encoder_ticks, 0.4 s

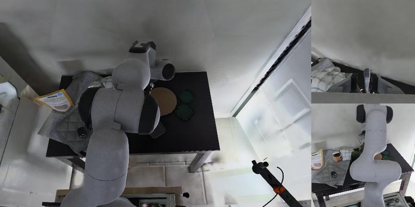R joints -16 39 6 -101 83 153 -56, 713 -109 164, 62 39 -68, 35 -91 -20, 23. Camera 1 -162 1105, 46 0 -89, 0 -100 0
1864,2489,2121,903,2990,3785,1410,23

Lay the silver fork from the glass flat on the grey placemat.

1883,2545,2113,965,2968,3795,1432,24
